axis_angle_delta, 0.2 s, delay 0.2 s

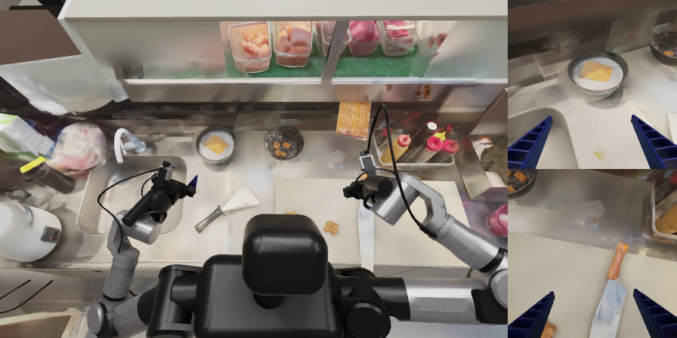R 357 -328 201, 55 -2 -84, 16 -98 13, 89. L 418 293 173, 86 -30 -42, -35 -94 -3, 94. Camera -23 19 1084, 45 2 -89, 1 -100 -2

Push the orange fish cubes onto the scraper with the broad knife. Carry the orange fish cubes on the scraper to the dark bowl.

right position: -0.1 -0.4 -1.3; rotation: -0.75 0.41 -0.51 7.4; gripper: 7.8
left position: -1.5 -1.6 -1.2; rotation: 0.48 0.75 -0.45 7.6; gripper: 8.6
